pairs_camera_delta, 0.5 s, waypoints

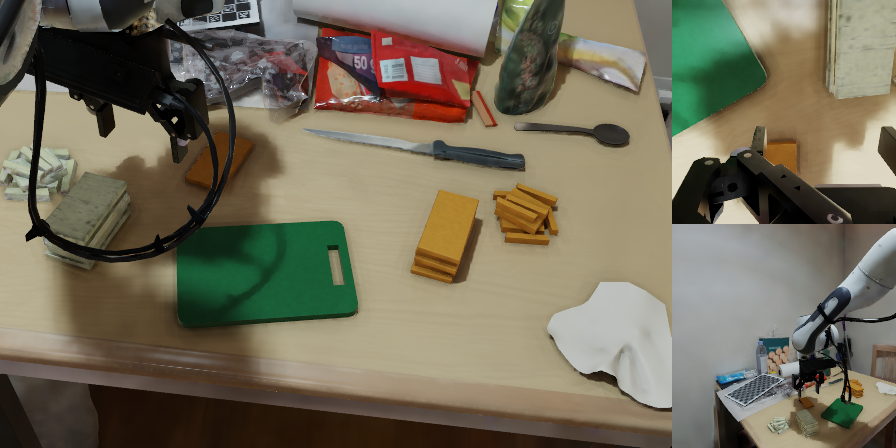R -205 -86 899, -7 65 76, -92 -33 19, 83. Camera 743, 8 -65 -75

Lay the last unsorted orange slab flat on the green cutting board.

position x=+68 y=-3 z=+118 rotation rx=-0.4 ry=+0.2 rz=+0.5 grip=-1
